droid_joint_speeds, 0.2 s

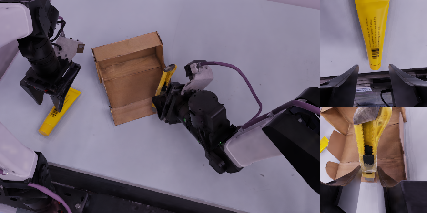R joints 55 119 47 58 9 29, 298 108 53, 68 69 -24, 57 -70 -43, 25. L joints 12 90 57 -57 -1 20, 213 366 66, -1 0 -100, -13 -99 0, 52. Camera -112 3 723, 49 13 -86, 25 -97 0

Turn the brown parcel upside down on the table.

[0.00, 0.00, 0.00, 0.00, 0.00, 0.00, 1.00, 0.01, -0.01, -0.01, -0.01, 0.00, 0.01, 0.40]
